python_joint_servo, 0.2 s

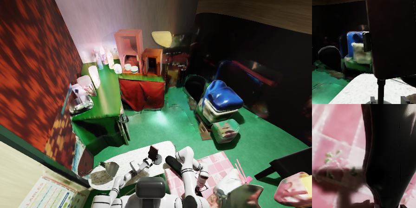R joints 89 97 -92 106 -77 -44 34, 147 -387 81, -14 -7 -99, 61 -79 -3, 41. L joints -1 -122 110 63 60 35 -59, 383 15 116, 63 -72 -28, -76 -65 -5, 50. Camera -83 -48 1335, 71 0 -71, -1 -100 -1
right.servo_j([1.552, 1.696, -1.609, 1.849, -1.343, -0.777, 0.602])
right.gripper.move(0.041)
left.servo_j([-0.014, -2.126, 1.913, 1.102, 1.049, 0.618, -1.024])
left.gripper.move(0.050)

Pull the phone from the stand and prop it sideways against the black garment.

right.servo_j([1.637, 1.606, -1.653, 1.951, -1.393, -0.852, 0.554])
right.gripper.move(0.042)
left.servo_j([-0.055, -2.134, 1.928, 1.057, 0.985, 0.603, -0.980])
left.gripper.move(0.048)
